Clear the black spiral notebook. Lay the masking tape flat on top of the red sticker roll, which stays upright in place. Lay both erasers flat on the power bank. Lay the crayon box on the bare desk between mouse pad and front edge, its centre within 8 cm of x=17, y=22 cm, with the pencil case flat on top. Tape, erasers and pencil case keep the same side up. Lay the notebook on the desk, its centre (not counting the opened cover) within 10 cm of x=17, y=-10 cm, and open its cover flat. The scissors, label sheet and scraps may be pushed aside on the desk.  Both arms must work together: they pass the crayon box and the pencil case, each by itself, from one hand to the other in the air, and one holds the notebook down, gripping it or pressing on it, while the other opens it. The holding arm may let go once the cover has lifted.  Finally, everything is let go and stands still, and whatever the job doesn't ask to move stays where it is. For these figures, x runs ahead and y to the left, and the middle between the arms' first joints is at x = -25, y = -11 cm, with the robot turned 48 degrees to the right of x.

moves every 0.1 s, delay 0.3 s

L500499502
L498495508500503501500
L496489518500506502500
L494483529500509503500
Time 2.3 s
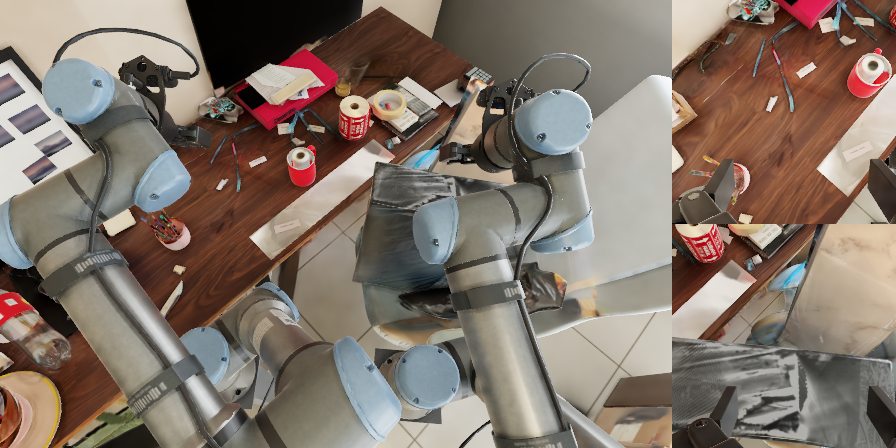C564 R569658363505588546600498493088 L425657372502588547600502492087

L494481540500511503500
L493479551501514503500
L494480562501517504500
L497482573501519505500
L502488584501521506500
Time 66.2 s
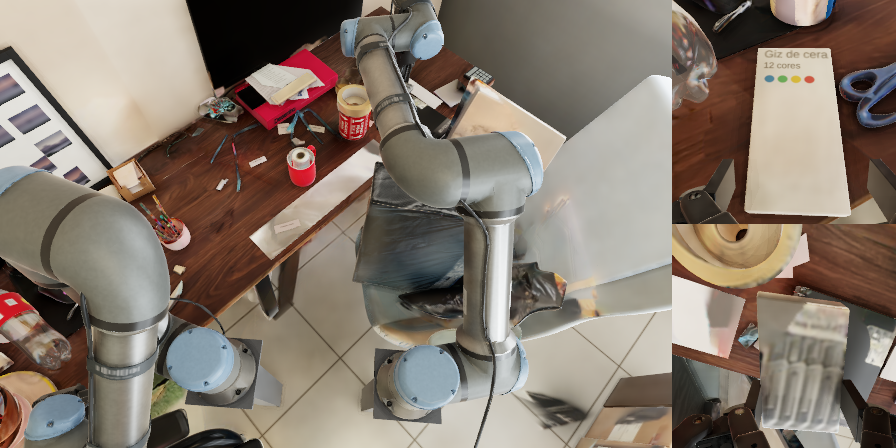C564 R551713468508600503544494590056 L366749271481571568596500528087

R399486459500477500490
R392487443501473500490
R381487423501469501490
R395489430501472501490
R412490426501474501490
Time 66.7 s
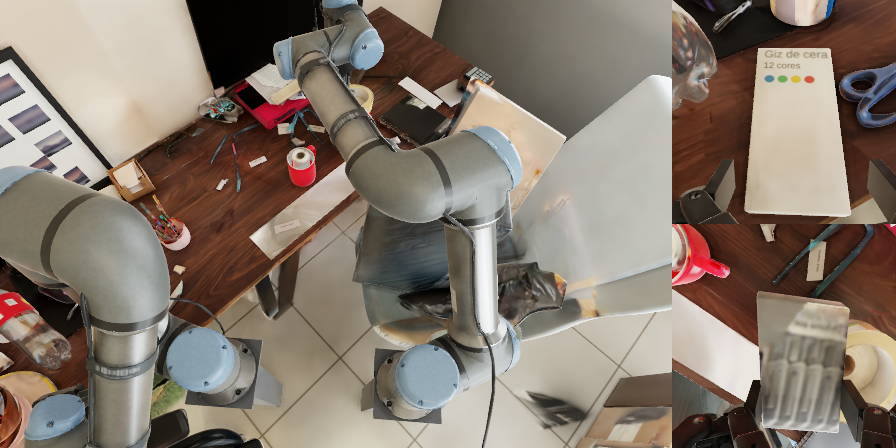C564 R507708454507600506512493599056 L366749271481571568596500528087

R420492421501474500490
R430493429501477500490
R455494447501483500490
R473497464500489500490
R476498469500491500490
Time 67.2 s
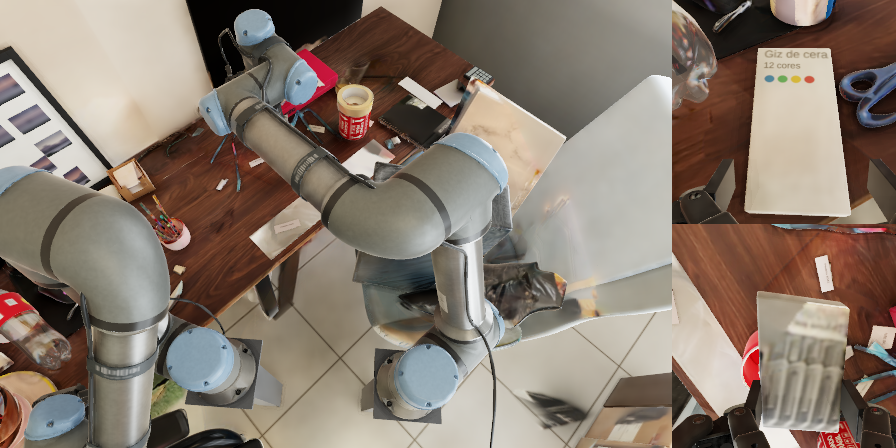C564 R461704420502600509468492594056 L366749271481571568596500528087

R494499493
hold
hold
hold
L492488505
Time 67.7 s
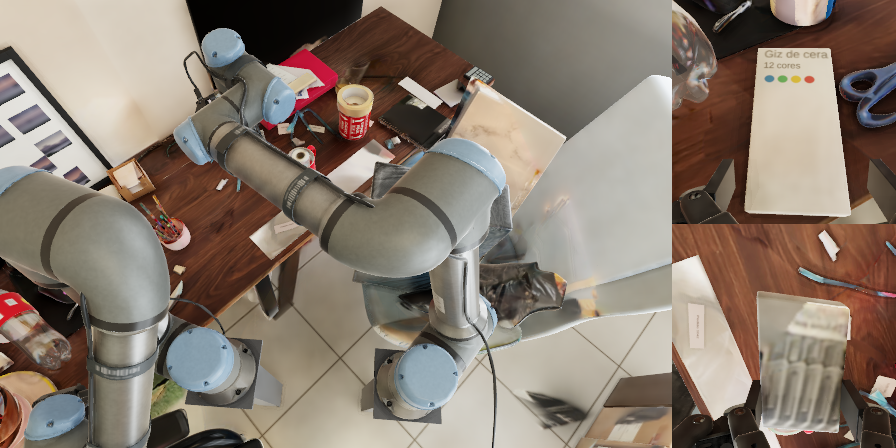C564 R450703408501599510456492589056 L366749271481571568596500528087

L476461518499500501500
L464435536498501502500
L469437539498501503500
L485465524
L496491507
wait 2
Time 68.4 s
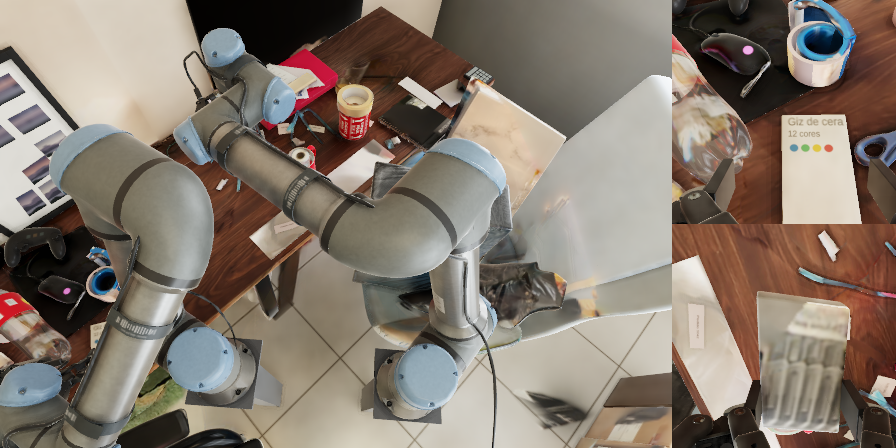C564 R450702408501599510456491589056 L356731282480572567596502527087

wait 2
L500499503501501500500
L498497509501503500500
L496494519502507501500
L494491529503510501500
L493488539504513501500
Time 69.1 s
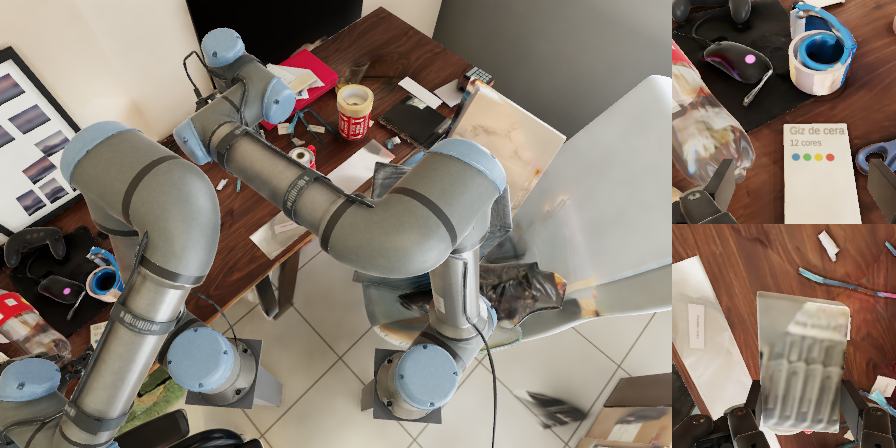C564 R450702408501599510456491589056 L355729283479571567596503527087

L494485549505516501500
L496483558505519501500
L500482567506521501500
L505480574507522500500
L512479580507524500500
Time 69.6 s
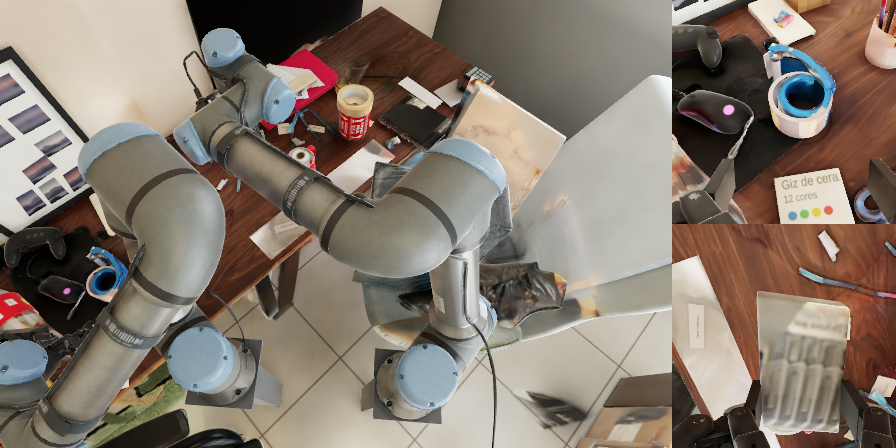C564 R450702408501599510456491589056 L353724300492567574600503508087

L521478584507525499500
L530479587507526498500
L539479587508526497500
L547479586507526496500
L556479583506526496500
